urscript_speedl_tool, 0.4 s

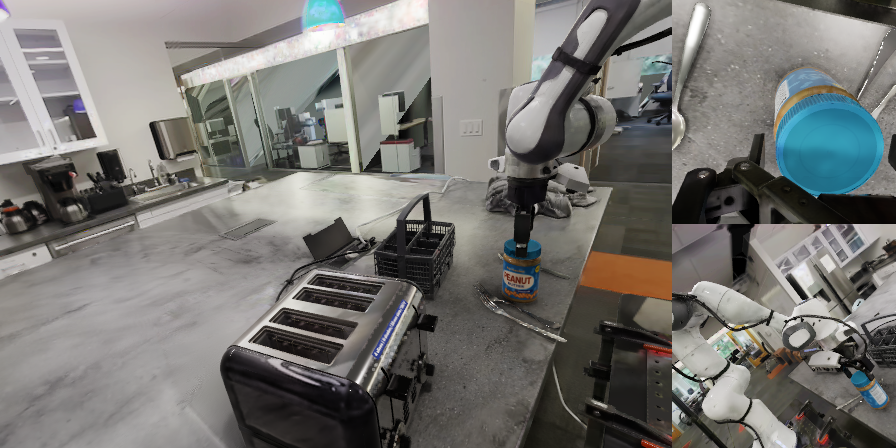R 366 379 695, -1 100 -2, -51 -2 -86, 88. Camera 502, -5 35 93, 99 14 0

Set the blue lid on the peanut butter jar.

speedl(in_tool([-0.001, 0.002, -0.165, 0.00, 0.00, 0.00]), a=5)
rq_move(0)
